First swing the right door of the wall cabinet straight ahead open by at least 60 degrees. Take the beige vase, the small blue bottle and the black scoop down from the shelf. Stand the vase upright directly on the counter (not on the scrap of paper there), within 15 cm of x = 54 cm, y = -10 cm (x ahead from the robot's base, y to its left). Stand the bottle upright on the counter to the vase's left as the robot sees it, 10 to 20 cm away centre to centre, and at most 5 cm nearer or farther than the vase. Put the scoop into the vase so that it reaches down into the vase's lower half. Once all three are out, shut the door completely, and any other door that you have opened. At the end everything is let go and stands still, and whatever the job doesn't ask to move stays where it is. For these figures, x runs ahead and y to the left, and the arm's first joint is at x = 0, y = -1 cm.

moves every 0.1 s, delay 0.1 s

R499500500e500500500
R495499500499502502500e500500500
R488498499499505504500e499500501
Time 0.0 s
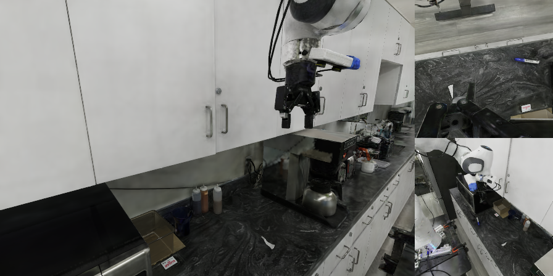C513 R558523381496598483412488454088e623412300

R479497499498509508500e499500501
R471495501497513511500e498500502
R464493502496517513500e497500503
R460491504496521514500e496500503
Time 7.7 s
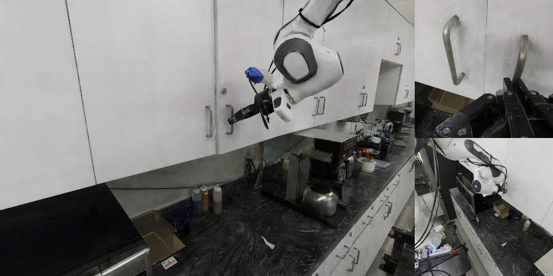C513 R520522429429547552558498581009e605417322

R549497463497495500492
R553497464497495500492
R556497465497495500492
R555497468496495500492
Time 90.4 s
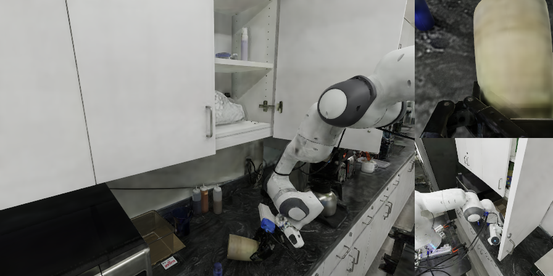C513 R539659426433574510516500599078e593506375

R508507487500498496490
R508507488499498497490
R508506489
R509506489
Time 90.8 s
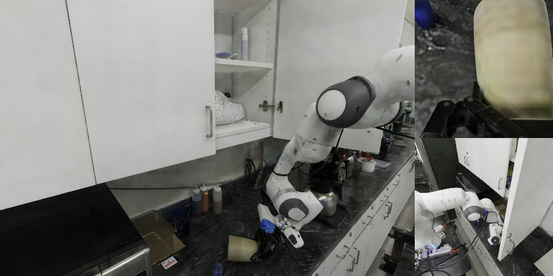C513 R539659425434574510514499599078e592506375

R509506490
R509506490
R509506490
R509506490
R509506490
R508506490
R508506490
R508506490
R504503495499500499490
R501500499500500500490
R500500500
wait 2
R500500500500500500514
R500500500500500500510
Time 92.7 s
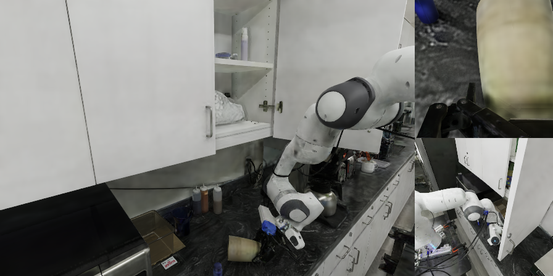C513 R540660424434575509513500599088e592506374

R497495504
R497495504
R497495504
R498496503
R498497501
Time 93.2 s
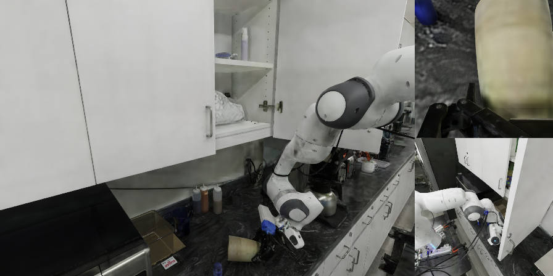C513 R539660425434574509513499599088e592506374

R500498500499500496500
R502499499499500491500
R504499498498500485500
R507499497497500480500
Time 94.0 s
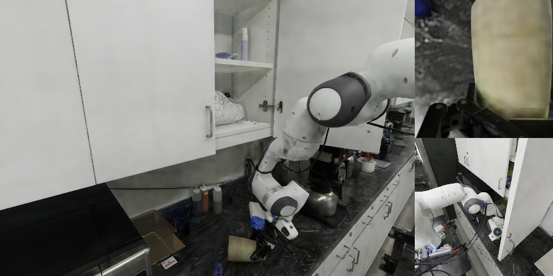C513 R539659426452587506512500599088e581503369

R515498496497500475500
R516499497498501475500
R516499498498501475500
R515501498499501476500
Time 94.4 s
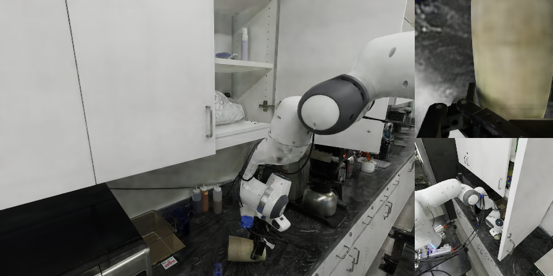C513 R541658425473596503512500599088e569502361

R514504497498500476500
R514508497498500476500
R515510498498500476500
R512512501498500476500
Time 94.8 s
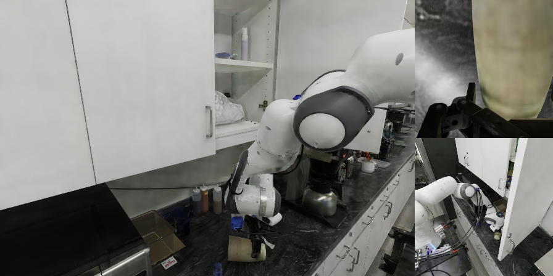C513 R543656424495600500512500599088e559504351

R510513503498499477500
R509514504498499477500e503538490
R508514505499499480500e508534498
R507514506500499484500
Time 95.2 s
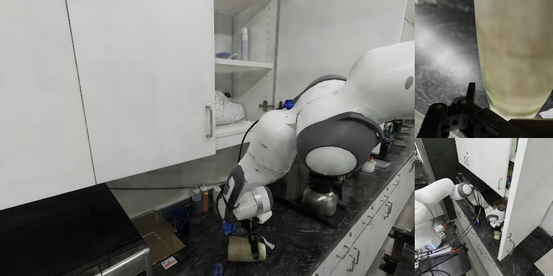C513 R544656423518598497512501599088e555510344

R506513506500499489500
R506511506500499492500
R505510504500499494500
R504509503500499496500e510509510
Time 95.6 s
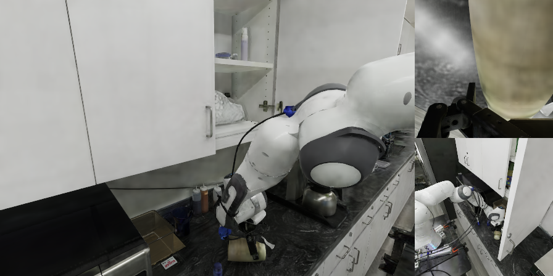C513 R545658424527596496512500599088e557514344

R503508502500499497500e509507510
R502508501
R500507502
R500505502
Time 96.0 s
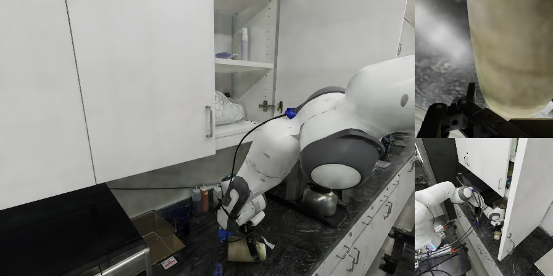C513 R546659424531595497511500599088e558516345

R499504501
R499502499
R498501499
hold
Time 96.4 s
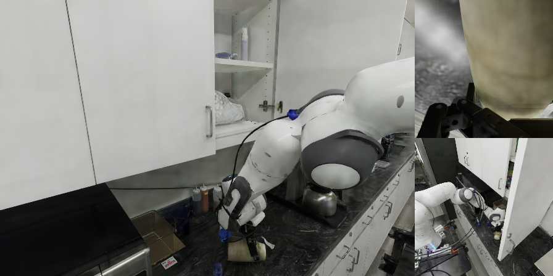C513 R546660425530595496512500599088e559517347

hold
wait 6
R501499499
R501499498
R501499498500500499460
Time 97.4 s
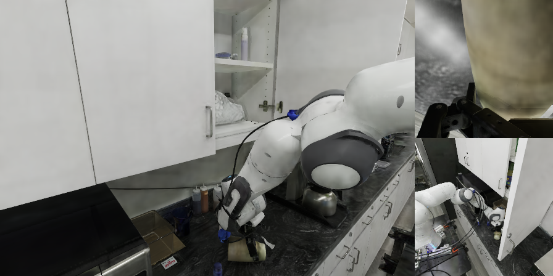C513 R546660425530595496511500599088e559517347

R501499498500500499460
R501499498500500499460
R501499498500500500460
R501499498500500500460
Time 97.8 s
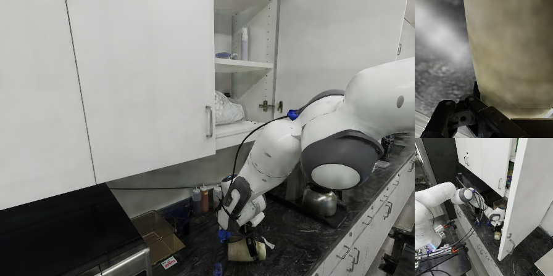C513 R546660425530595496512500599077e559517347

R501499498500500500460
R501499498
R501499498
R501499498
R501499498
R501490499500500501490
R501481499501500503490
R500473500501500505490e491461503
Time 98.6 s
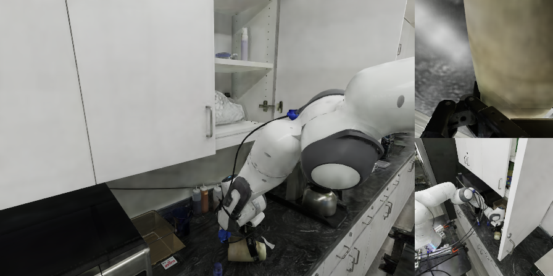C513 R547660424531595497512500599077e559516346

R497466501500500507490e492452505
R495468500499499507490
R495474501498499505490
R496481502499499504490
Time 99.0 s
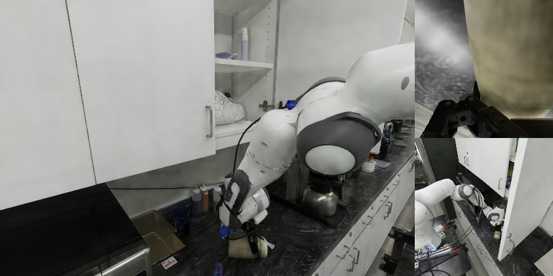C513 R547655424528596498513498599077e556509346

R497487503499499503490
R498491505499498503490
R498492506499498503490
R497492506500498503490
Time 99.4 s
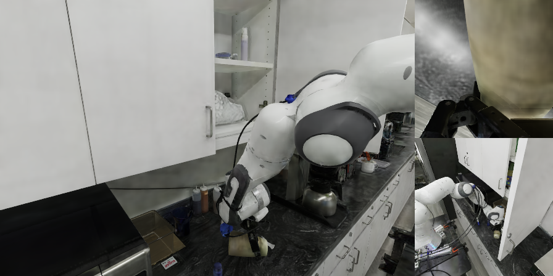C513 R547653423527596497513499599077e556506346

R497493505
R498495503
hold
hold
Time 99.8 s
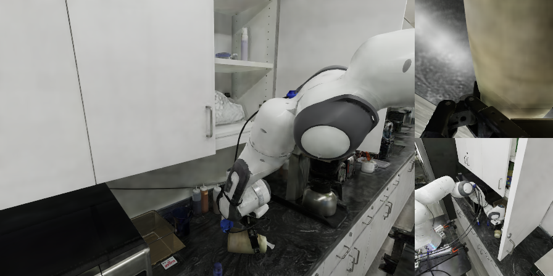C513 R546651425525597498511500599077e556504347

R500503499
R501503499
R501502501
R501502501
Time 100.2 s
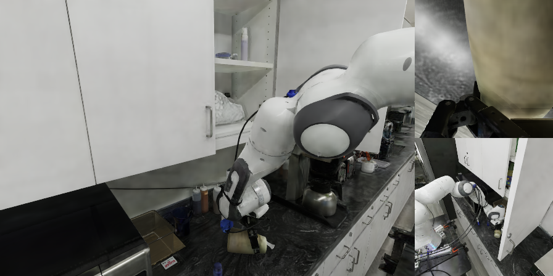C513 R546651424524597497511500599077e556503348

R500501502
R500501502
R500501502
R500501502
R499501501500499503490
R497501501500497507490
R495502499499495514490
R494501496498495520490
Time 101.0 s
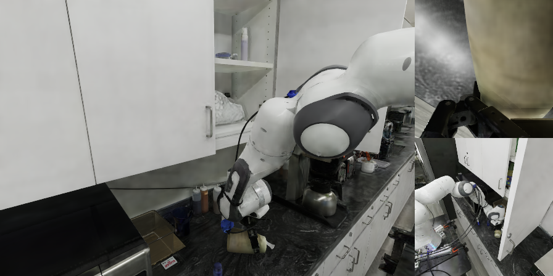C513 R546651425522598499509499600077e557503349

R493497494496494524490
R492492494496494525490
R490489494496494525490
R489487494497493526490
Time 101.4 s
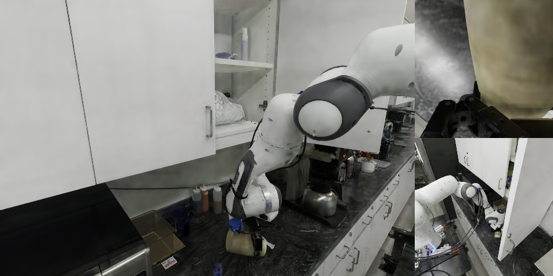C513 R544654425501600499501501600077e564499357

R489488493497493526490
R490489492497493525490
R491491493498494525490
R491492493498495525490
